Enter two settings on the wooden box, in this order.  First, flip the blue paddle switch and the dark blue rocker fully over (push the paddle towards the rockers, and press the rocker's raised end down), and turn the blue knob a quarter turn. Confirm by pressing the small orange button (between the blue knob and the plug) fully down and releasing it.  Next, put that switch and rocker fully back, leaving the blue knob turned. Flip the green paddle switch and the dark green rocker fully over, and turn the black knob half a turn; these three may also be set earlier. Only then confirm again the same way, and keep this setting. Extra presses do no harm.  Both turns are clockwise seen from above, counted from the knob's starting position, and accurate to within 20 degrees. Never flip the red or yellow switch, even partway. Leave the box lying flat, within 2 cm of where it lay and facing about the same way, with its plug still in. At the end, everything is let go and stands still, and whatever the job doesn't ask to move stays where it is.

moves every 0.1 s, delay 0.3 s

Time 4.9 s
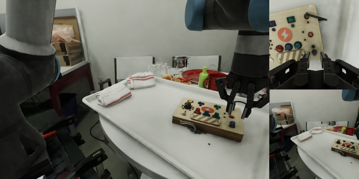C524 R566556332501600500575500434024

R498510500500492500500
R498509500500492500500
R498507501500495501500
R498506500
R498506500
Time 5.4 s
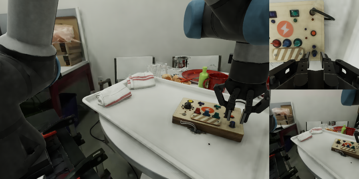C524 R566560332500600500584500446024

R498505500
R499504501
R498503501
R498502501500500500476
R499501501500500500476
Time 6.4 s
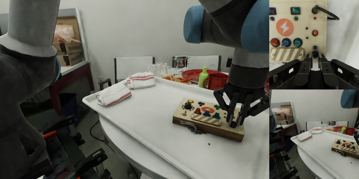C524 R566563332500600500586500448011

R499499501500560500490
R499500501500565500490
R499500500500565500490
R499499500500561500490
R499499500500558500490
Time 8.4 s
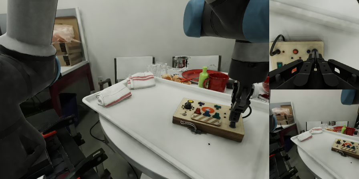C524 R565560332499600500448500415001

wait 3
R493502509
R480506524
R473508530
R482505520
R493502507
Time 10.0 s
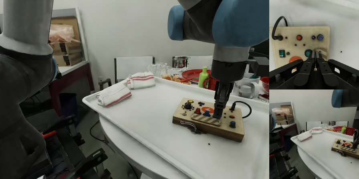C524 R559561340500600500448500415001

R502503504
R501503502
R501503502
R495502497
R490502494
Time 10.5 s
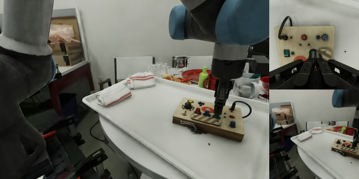C524 R560561343501600500448500415001

R489501492
R489501499
R488501504
R486501508
R490500506
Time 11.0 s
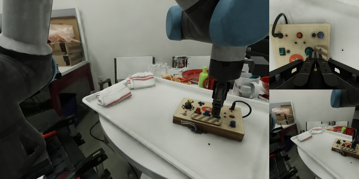C524 R557561341500600500448500415001

R495500507
R498501508
R500501509
R503502508
R504502506
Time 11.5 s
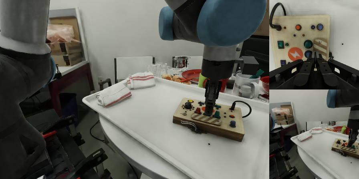C524 R553561344500600500448500415001

R503503505
R501503503
R500503502
R499500499
R498498497
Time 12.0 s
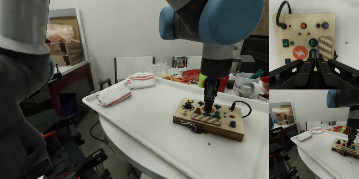C524 R554561347501600500448500415001

R497492497
R498488499
R489480514500499501531
R480475528500499500531
R473470538500500500530
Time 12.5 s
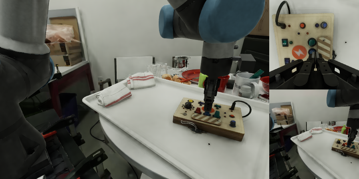C524 R554559346500600500448500415001

R472470538500500500517
R482481524
R492491511
R501499500
hold
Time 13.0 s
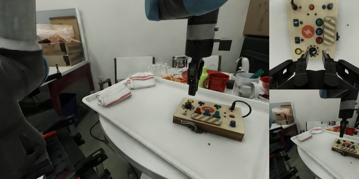C524 R544548359499600500449500414032

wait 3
R501516500
R502545501
R501557501
R499539501
R498513500
R498502500
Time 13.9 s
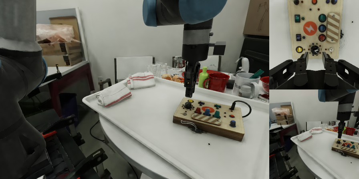C524 R544556361500600500449500414032

R498502500
R498502500
hold
hold
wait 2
R500500501500499500468
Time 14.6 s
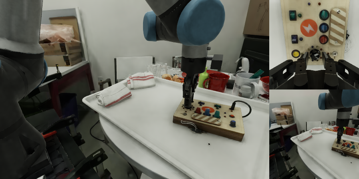C524 R544562361500600500449500414032

R500501501500499500468
R500502500500500500469
R500501499500500500479
R500501500500500500479
R499501499500500500479
R500502499
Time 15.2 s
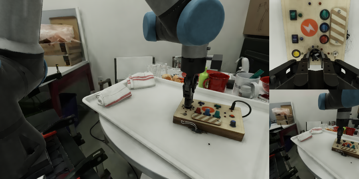C524 R544562361500600500449500414021

hold
R500502499500516500490
R500501499500532500490
R501502499500552500490
R501501499500566500490
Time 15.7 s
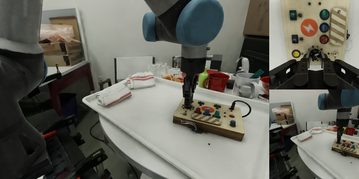C524 R544562361500600500448500415021

R502502499500592500490
R501501499500588500490
R501501499500584500490
R501500499500580500490
R501500499500577500490
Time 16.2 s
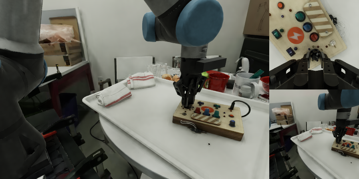C524 R544562361500600500406500466021

R501500499500574500490
R501500499500571500490
R501500499500567500490
R501500499500564500490
R501500499500565500490
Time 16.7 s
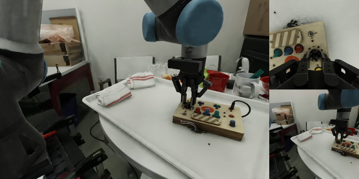C524 R544562361500600500433500574021

R501501499500561500490
R501501499500557500490
R501501499500541500490
R501501498500536500490
R502502499500543500514
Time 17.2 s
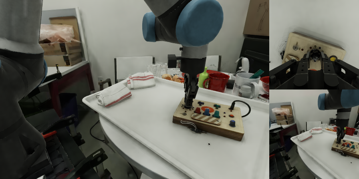C524 R544562361500600500524500597021

R501501498500518500511
R503501498500532500511
R503500498500518500500
R505492498500526499500
R503483499500503499500
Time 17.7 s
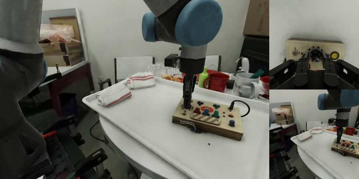C524 R543562361499600500540500592030

R503480499
R502483500
R502488500500500500467
R503491500500500500467
R503494499500500499469
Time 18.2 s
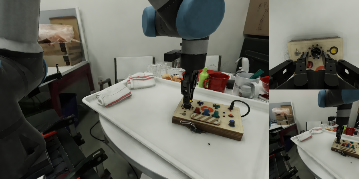C524 R543559361499600500557500582032

R503496499500500499485
R502496499
R502497500
R500500500
R500500500
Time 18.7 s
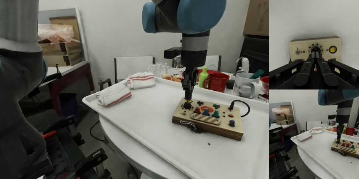C524 R543557361499600500556501583001

hold
hold
hold
hold
hold
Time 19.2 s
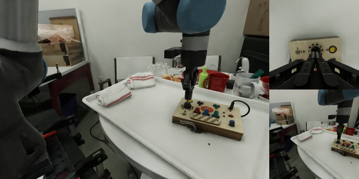C524 R543557361499600500556500583001

hold
R514505507500498500499
R538517522500494500499
R547523528500493500499
R530517519500495500499
R508507506
R499502500
R499502500
R499502500
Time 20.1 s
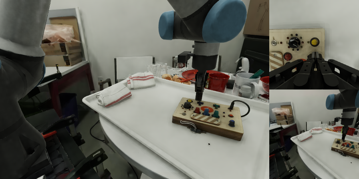C524 R556562368500600500551500586001

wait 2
R499502500
R499503501
R499503501
R498503501
R498502500
R498503501
R499502501
R498503501
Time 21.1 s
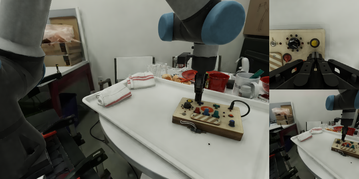C524 R556563368500600500551500586001

R498502500
R499502500
hold
R499502500
R500500500
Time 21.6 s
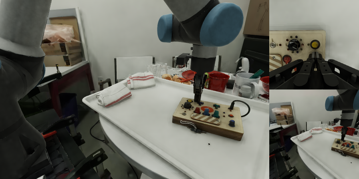C524 R555564369500600500551500586001

hold
R500499500
hold
R500495500
R500490500
R500491500
R501494500
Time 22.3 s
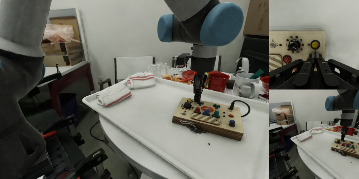C524 R555564369500600500551500586001

R502497500
R502497500
R502497500
R501497500
R501498500
hold
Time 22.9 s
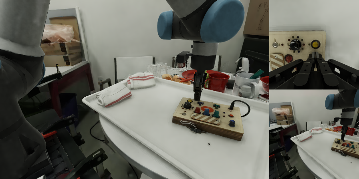C524 R555562368499600500551500586001

hold
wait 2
R512501494
R535504481500499500499
R543505475
R528505482
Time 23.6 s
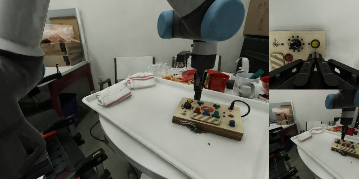C524 R555562368500600500551500586001

R507503494
R499503499
R499503500
R499503500
R499502500
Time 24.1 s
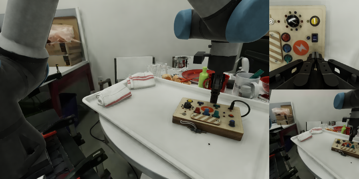C524 R567562362500600500550500587001

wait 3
R500502500
R500502500
R500503500
R501502500
R501503500
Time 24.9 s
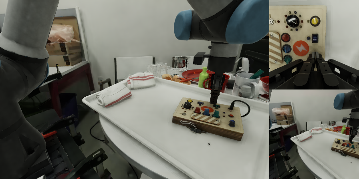C524 R567563362500600500550500587001

R501503500
R501502500
hold
R500500500
hold
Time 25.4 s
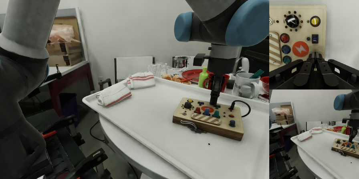C524 R567564362500600500550500587001

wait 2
R500494500
R500488500
R500489500
R501493500
R502497500
R502497500
R502497500
R501498500
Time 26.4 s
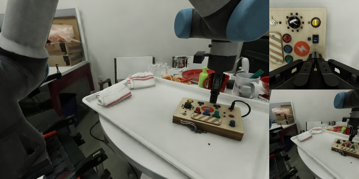C524 R566562362499600500550500587001

hold
hold
hold
R507502482
R518506448
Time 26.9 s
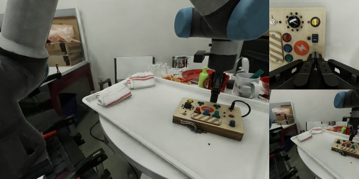C524 R567561362500600500550500587001

R521509434
R512508456
R502505487
R498504500
R498504500
R499504500
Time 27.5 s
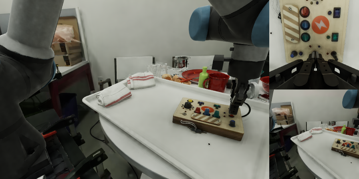C524 R573562344500600500550500587001

R498504500
R499503500
hold
hold
hold
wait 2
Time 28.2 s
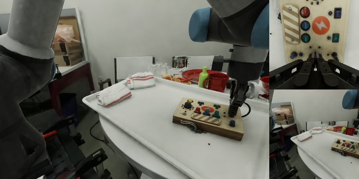C524 R573563344500600500550500587001

R500501500
R500502500
R501503500
R501503500
R500502499
R500501499
R500501499
hold
R500501500
hold
R500502500
hold
R500502500
R500500500
hold
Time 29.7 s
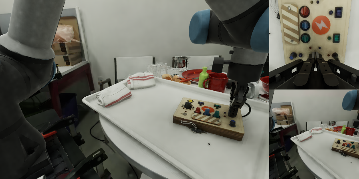C524 R573564344500600500550500587001

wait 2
R500492500
R500484500
R500485500
R501492500
R501497500
R501497500
R501497500
R501497500
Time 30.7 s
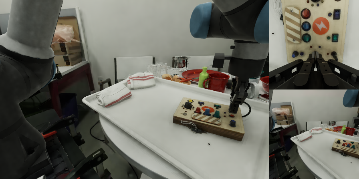C524 R573561344499600500550500587001

R501498500
R501498500
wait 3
R490502522
R467507563
R456509578
R469506552
R489502515
hold
hold
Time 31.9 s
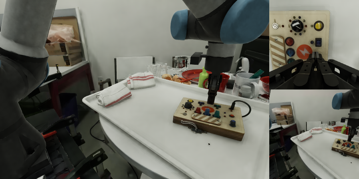C524 R563563363500600500550500587001

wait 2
R499502500
R500502500
R500503500
R500504500
R500505500
R500505500
R500505500
R500505500
R500504500
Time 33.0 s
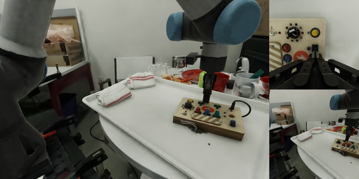C524 R562563365500600500550500587001

R499504500
R499504500
R500504500
R500503500
R499502500
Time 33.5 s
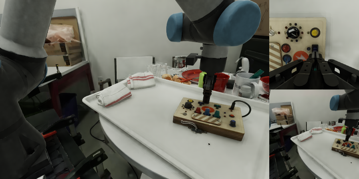C524 R562564365500600500550500587001

R499502500
R499502500
R500500500
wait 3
R500495500
R500489500
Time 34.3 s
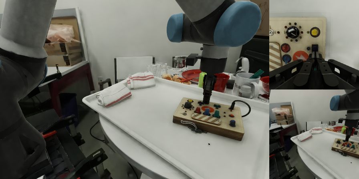C524 R562564365500600500550500587001

R500490500
R501494500
R501498500
R501498500
R501498500
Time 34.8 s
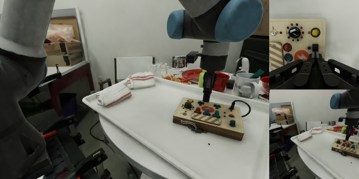C524 R562562365499600500550500587001

hold
hold
R497498486
R488497462
R483497452
R488498469
R496499491
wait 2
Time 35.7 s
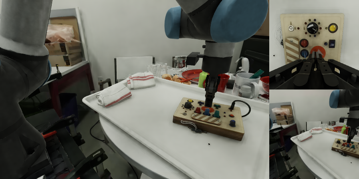C524 R558561353500600500550500587001

hold
R498500498
R496500496
R495501494
R496501494
R497501495
R498501496
R498501496
